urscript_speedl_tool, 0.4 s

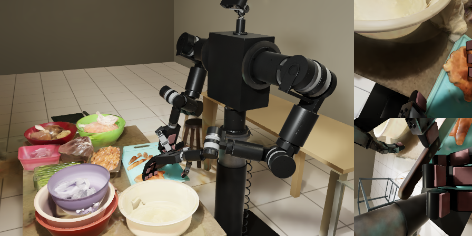R -15 827 1642, -43 62 -65, 53 76 37, 0, tips -19 94 159, -26 127 155, -16 94 83, -13 113 60. L -10 860 1484, 20 61 77, 86 -48 16, 117, tips -35 -91 164, 58 -215 209, 53 -241 183, 46 -262 153. Base. Camera 926, 0 34 94, 100 0 0

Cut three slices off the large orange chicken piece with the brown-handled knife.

speedl(in_tool([-0.015, 0.049, -0.037, -0.01, -0.01, -0.01]), a=5) # right
rq_move(255) # right
set_thumb([0.000, 0.000, 0.000]) # right
set_index([0.000, 0.000, 0.000]) # right
set_middle([0.000, 0.000, 0.000]) # right
set_ring([0.000, 0.000, 0.000]) # right
speedl(in_tool([0.000, 0.000, 0.000, 0.00, 0.00, 0.00]), a=5) # left
rq_move(10) # left
set_thumb([0.000, 0.000, 0.000]) # left
set_index([0.000, 0.000, 0.000]) # left
set_middle([0.000, 0.000, 0.000]) # left
set_ring([0.000, 0.000, 0.000]) # left
set_base([0.000, 0.000, 0.000])
